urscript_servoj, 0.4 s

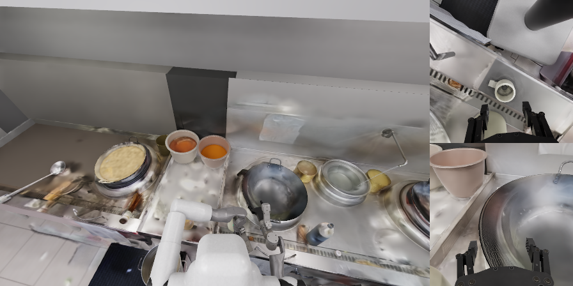R joints -21 10 2 -120 8 25 7, 468 -221 242, 95 16 -26, 17 -99 1, 72. L joints -88 -3 115 -84 -20 16 -61, 281 -105 128, -16 -8 -98, -43 90 0, 51. Camera -52 33 1324, 70 2 -71, 3 -100 0
servoj([-0.3727, 0.1706, 0.0405, -2.0973, 0.1369, 0.4305, 0.1161]) # right
rq_move(0) # right
servoj([-1.5312, -0.0452, 1.9988, -1.4631, -0.3441, 0.2756, -1.0693]) # left
rq_move(76) # left

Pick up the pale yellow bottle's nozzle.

servoj([-1.4777, -0.0626, 2.0337, -1.4449, -0.3218, 0.2830, -1.0257]) # left
rq_move(79) # left
